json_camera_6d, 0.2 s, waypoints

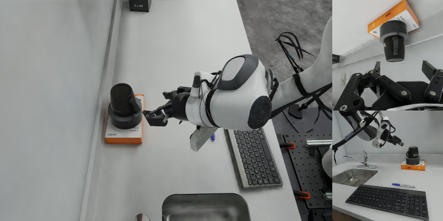R -34 -17 812, -66 -6 75, -62 61 -49, 83. Camera 865, 0 -59 -81
{"arm": {"position": [-0.034, -0.017, 0.812], "rotation": [0.425, 0.792, 0.439, -0.624, 0.608, -0.492], "gripper": 0.083}}

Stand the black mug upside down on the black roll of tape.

{"arm": {"position": [-0.020, -0.017, 0.812], "rotation": [0.447, 0.776, 0.446, -0.636, 0.626, -0.452], "gripper": 0.083}}
